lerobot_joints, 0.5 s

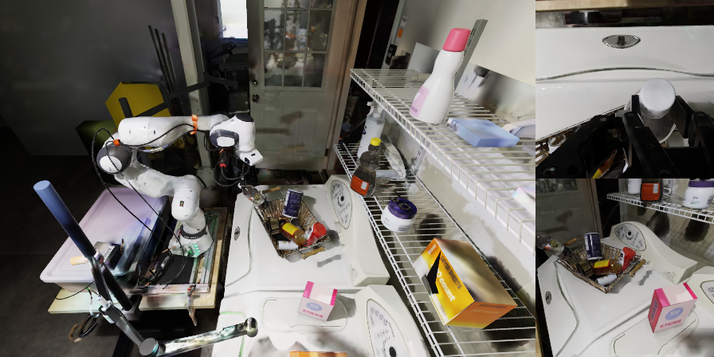R joints 3 -53 6 -149 5 93 10, 255 57 256, -8 2 -100, 5 100 2, 30. Camera 333 -837 1004, 3 78 -63, 100 -4 0
{"j1.pos": 3.4, "j2.pos": -52.7, "j3.pos": 5.5, "j4.pos": -149.3, "j5.pos": 5.2, "j6.pos": 92.9, "j7.pos": 9.6, "grip.pos": 36}

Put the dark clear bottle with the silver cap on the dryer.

{"j1.pos": 1.6, "j2.pos": -36.7, "j3.pos": 1.7, "j4.pos": -129.0, "j5.pos": 4.3, "j6.pos": 77.8, "j7.pos": 11.1, "grip.pos": 1}
